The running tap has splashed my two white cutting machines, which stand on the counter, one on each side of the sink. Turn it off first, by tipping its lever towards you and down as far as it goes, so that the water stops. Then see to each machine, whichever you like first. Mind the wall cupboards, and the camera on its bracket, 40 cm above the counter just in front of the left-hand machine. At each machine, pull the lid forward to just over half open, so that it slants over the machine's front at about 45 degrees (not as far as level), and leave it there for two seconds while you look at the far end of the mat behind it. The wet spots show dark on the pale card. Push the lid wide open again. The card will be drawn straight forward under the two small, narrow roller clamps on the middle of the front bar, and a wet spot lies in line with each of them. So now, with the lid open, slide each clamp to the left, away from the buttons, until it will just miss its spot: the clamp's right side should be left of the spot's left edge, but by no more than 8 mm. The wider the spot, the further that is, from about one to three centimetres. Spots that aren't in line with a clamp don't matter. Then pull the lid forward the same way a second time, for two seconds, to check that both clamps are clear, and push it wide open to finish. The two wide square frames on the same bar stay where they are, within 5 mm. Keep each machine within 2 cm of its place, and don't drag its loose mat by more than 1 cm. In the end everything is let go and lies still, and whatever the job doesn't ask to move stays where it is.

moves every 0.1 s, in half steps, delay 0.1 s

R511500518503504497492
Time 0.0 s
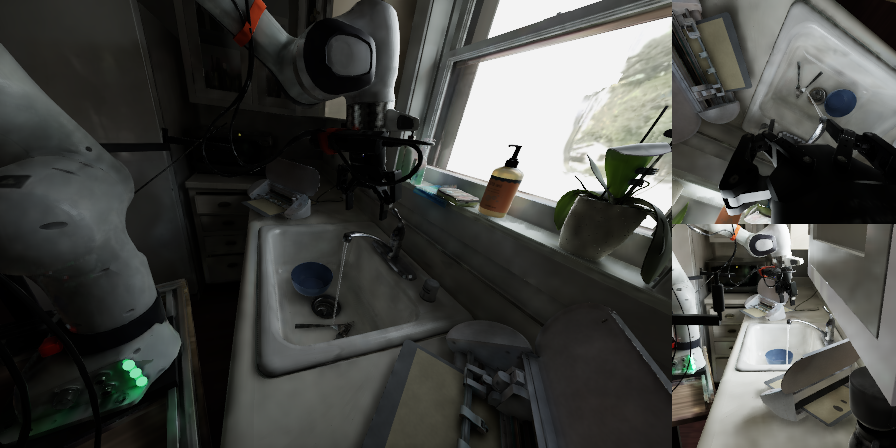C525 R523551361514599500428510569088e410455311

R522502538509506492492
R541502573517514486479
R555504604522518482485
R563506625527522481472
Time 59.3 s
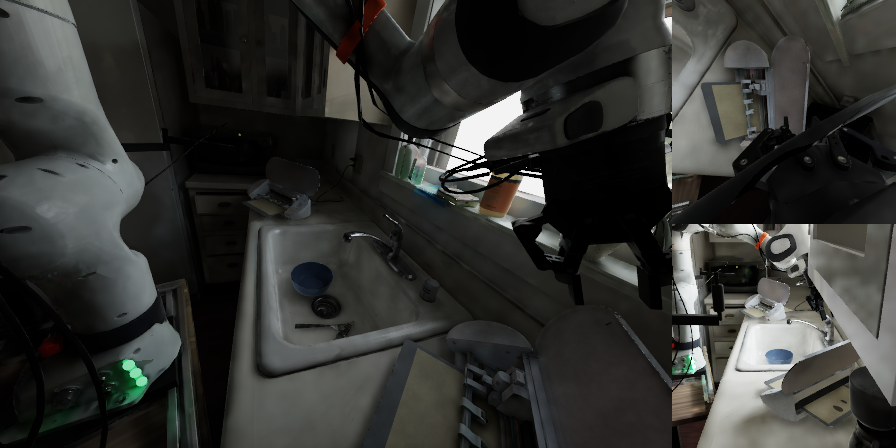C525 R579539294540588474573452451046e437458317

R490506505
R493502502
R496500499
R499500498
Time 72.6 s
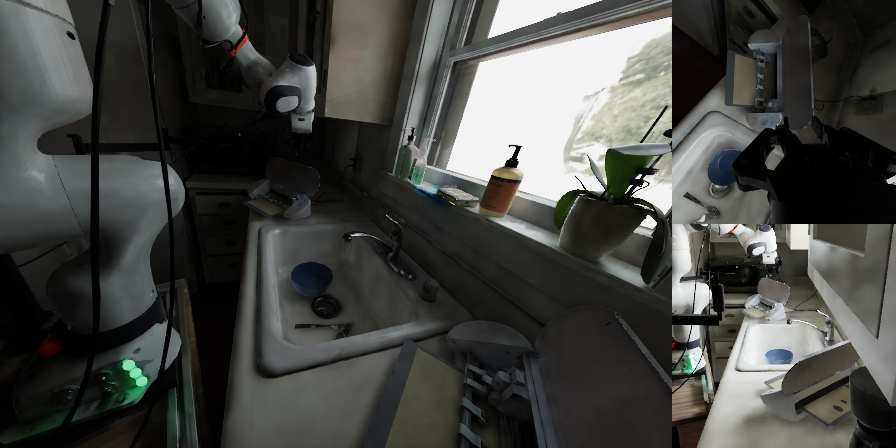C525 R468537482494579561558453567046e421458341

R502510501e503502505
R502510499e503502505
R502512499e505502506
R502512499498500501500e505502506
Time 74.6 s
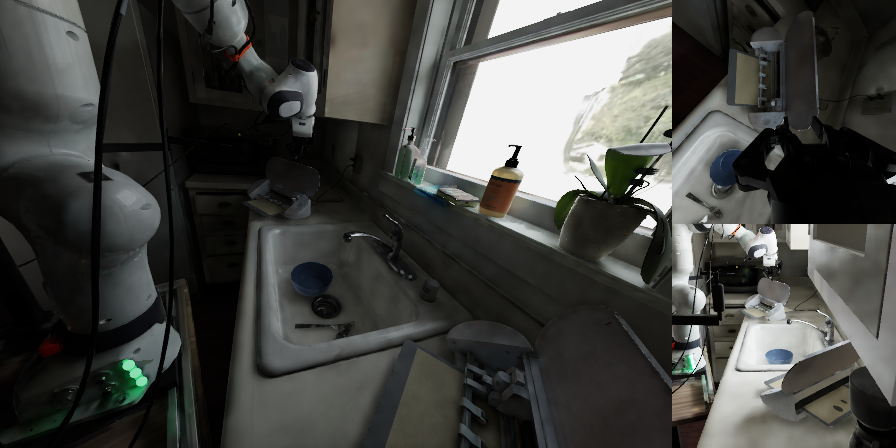C525 R468541481493580559558455568046e425459341

R499492502e510500495
R502490501e509500492
R502488501e509500492
R504488501e508500494
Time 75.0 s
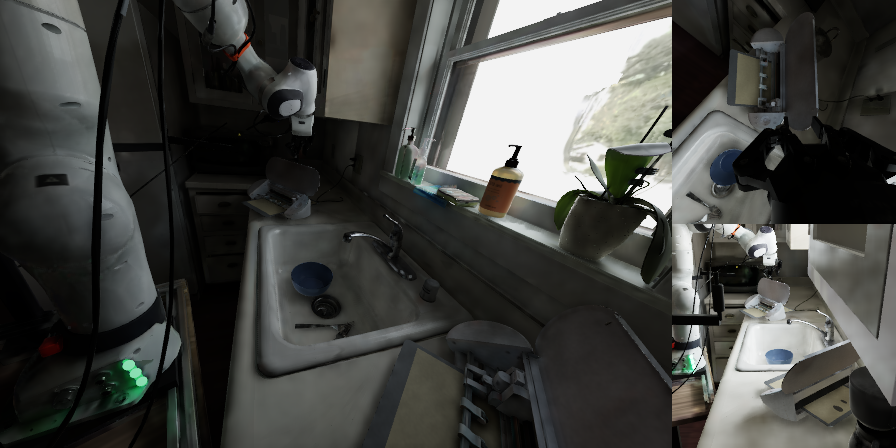C525 R468540481493580559558455568046e425458340

R504488501502500501500e506500493
R504490501e506500493
R501490502e506500493
R501490502502500499500e506500495
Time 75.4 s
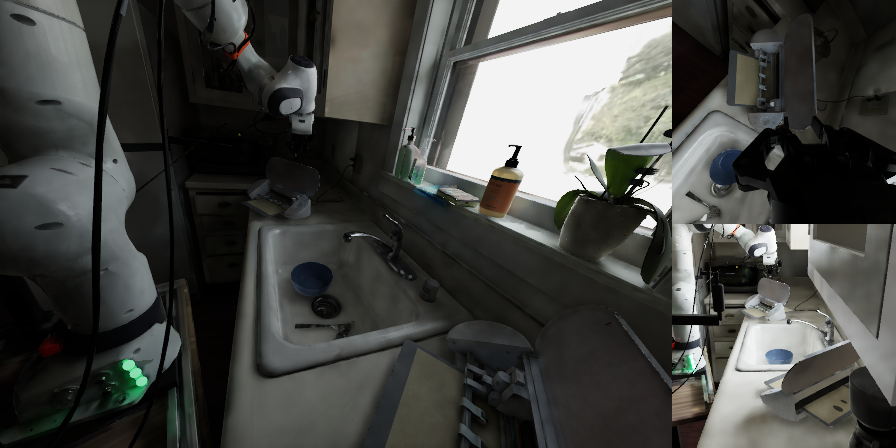C525 R468539481493580560558454568046e426458339

R504490501e506500495
R504492501e506500495
R506494500e505500497
R506496500e505500497
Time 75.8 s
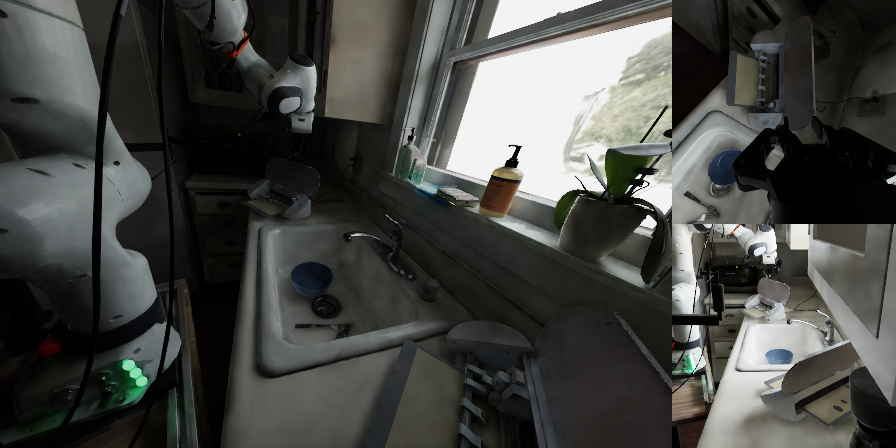C525 R467538481493580560557453568046e426458339

R506496502
R505496504
R503496503
R501496502
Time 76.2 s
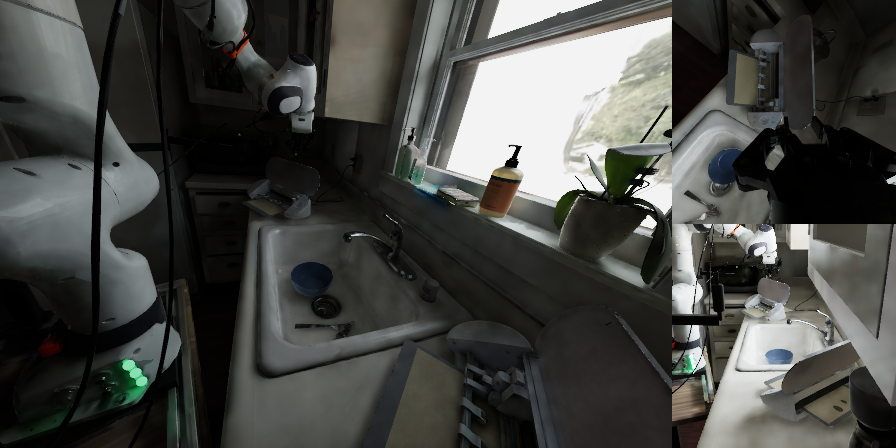C525 R468538481494580560557453567046e426458339

R501496502
R501498502
hold
R499498504
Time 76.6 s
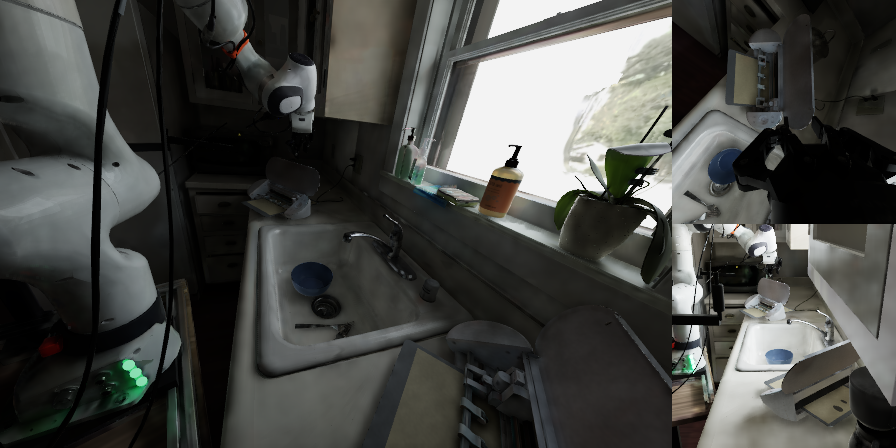C525 R468537481494579560557453567046e426458339

R499498504
R499498504
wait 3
R499500504e506500502
R494502507e512502501
R488508513498498501500e524504505
R484512518493498502500e538508507
R481516523493496502500e553512510
R474520532493496504500e567518514
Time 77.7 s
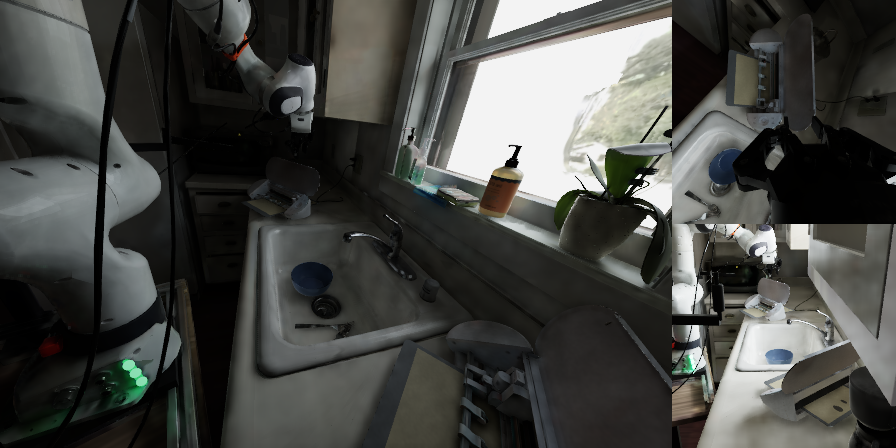C525 R467538483495581559557454568046e429459339

R470522539494496505500e577524516
R466522544494496505500e584530519
R464520550496496505500e590534520
R464518552e593540523
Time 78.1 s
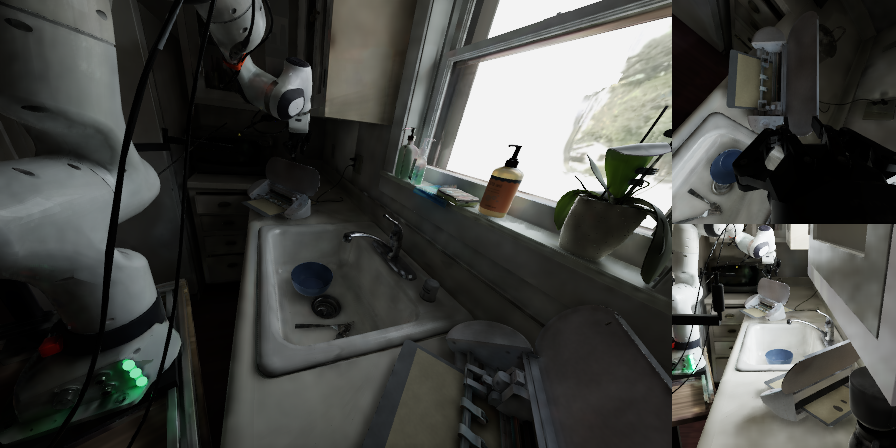C525 R464541487495583556556456571046e438461341

R465516554503498505500e591546525
R470516554505500506500e589548524
R472514552507500506500e582550524
R473512548507500506500e576550525
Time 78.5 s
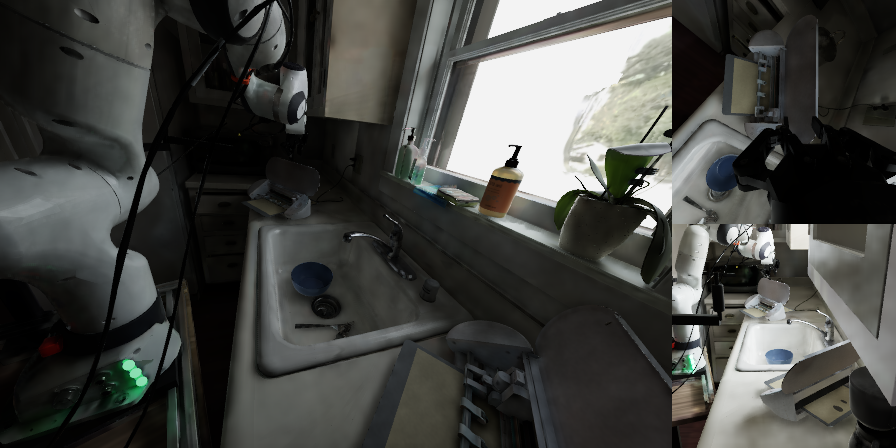C525 R460543494495582557556455570046e451467343

R474510545507500504500e566548524
R477508541507500504500e556544523
R480508534505500504500e542536521
R482508526e528526517
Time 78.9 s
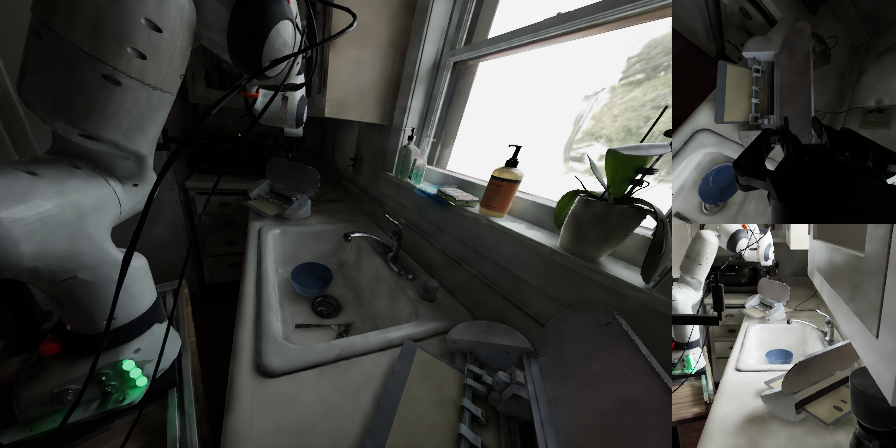C525 R459543499495580560557453567046e458472345

R485508516e515516513
R486508511
R488508505
R489510503
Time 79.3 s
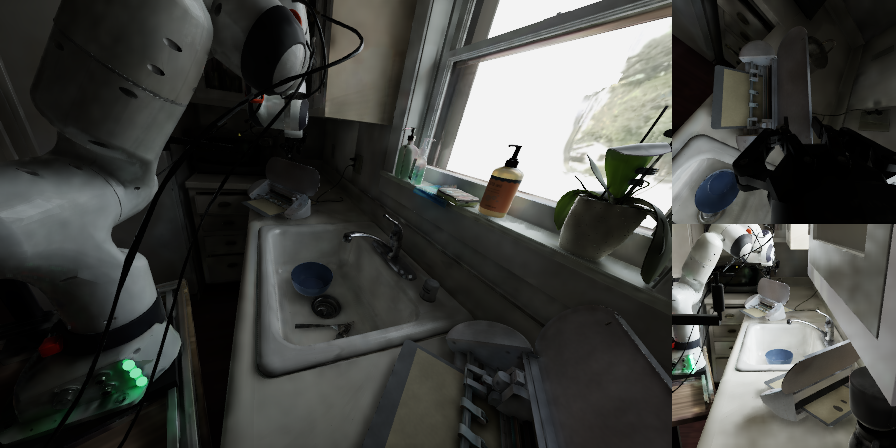C525 R458543501494579561558453566046e462475346

R487510502
R489510501
R496510501
R502508499
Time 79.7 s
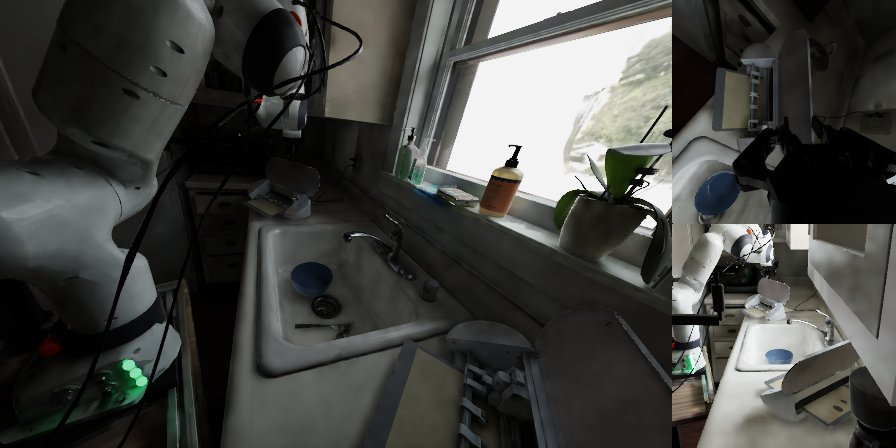C525 R456543502493579561558453567046e462475347

R507506498
R507502498
R504500499
hold
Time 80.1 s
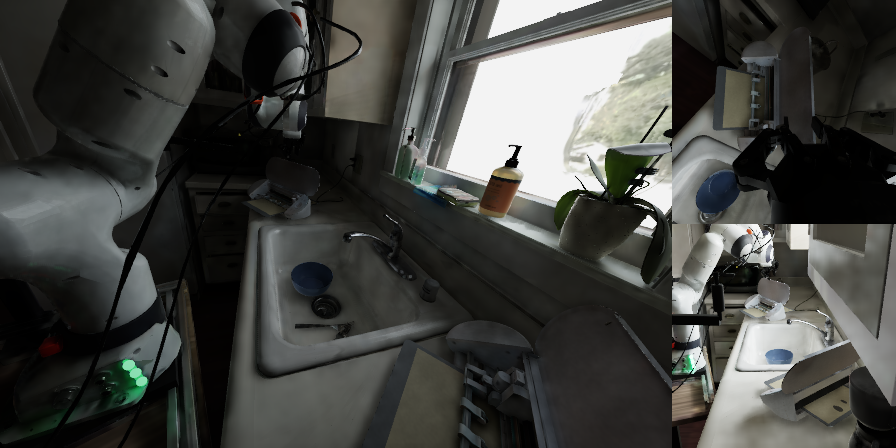C525 R456544502494580560558454567046e462476347

hold
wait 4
R520506518500500500507
R535512537500500500507
R557520569502500501515
